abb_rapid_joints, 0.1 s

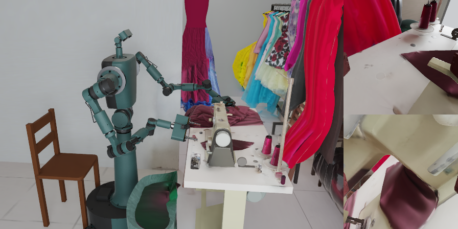R joints 118 -82 14 92 -48 -75 -50, 497 -170 124, 98 0 -21, -15 -71 -69, 86. L joints -132 -95 103 -54 -66 43 60, 732 158 161, 60 -76 -26, -77 -64 8, 85. Camera 523 -1837 840, -10 93 -34, 99 11 0
T_ROB_R: MoveAbsJ [117.7,-82.4,14.5,91.6,-48.5,-75.3,-49.7], vmax, fine, tool0;
T_ROB_R: g_MoveTo 85.6;
T_ROB_L: MoveAbsJ [-131.7,-94.8,103.1,-53.9,-66.1,43.3,59.5], vmax, fine, tool0;
T_ROB_L: g_MoveTo 85.3;

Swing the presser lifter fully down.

T_ROB_R: MoveAbsJ [117.6,-82.1,14.7,91.0,-49.0,-74.5,-49.2], vmax, fine, tool0;
T_ROB_R: g_MoveTo 86.0;
T_ROB_L: MoveAbsJ [-134.9,-96.6,102.1,-46.8,-68.8,41.8,64.7], vmax, fine, tool0;
T_ROB_L: g_MoveTo 86.0;
